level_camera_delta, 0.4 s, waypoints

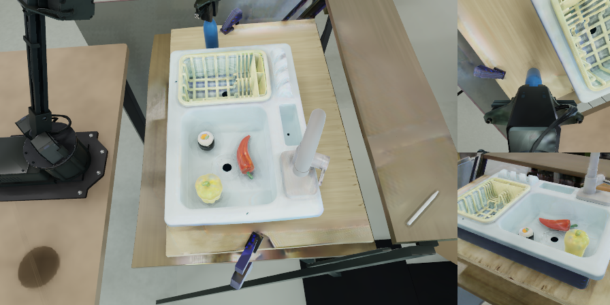R -58 465 587, 1 100 1, -44 1 -90, 14. Camera 563, -3 88 47, 100 3 0

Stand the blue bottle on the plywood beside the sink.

R499516501499501500486
